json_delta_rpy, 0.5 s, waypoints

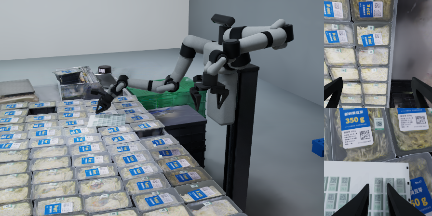R 568 -442 101, 61 -20 -77, -26 -97 4, 24. L 297 450 397, 3 0 -100, -100 1 -3, 89. Camera 920 1635 878, -32 -88 -34, -94 34 0

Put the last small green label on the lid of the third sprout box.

{"right": {"position": {"x": 6.8, "y": -3.0, "z": -34.1}, "rotation": {"roll": 0.0, "pitch": 0.2, "yaw": -0.7}, "grip": 0.28}, "left": {"position": {"x": 0.1, "y": 0.1, "z": 0.1}}}
